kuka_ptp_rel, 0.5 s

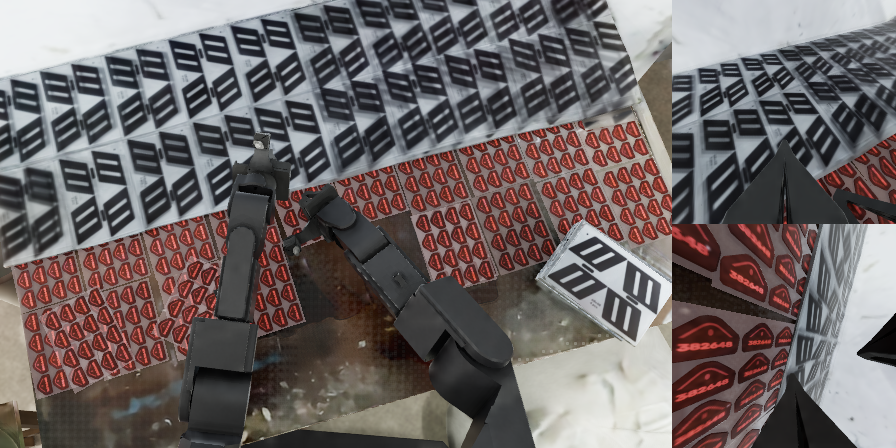R joints -55 -6 71 -36 41 22 -4, 615 127 34, 56 56 -61, 43 44 79, 0. L joints 37 -3 -5 59 6 -2 -40, 671 199 92, 82 -5 -57, -7 -100 0, 0. Camera 178 34 1373, 28 2 -96, 8 -100 0

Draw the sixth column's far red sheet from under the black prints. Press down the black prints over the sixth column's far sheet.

R: PTP_REL {A1 1.45, A2 0.22, A3 0.96, A4 0.33, A5 0.20, A6 -0.03, A7 -0.53}
L: PTP_REL {A1 5.08, A2 3.43, A3 -1.08, A4 -15.77, A5 -1.23, A6 1.45, A7 9.79}
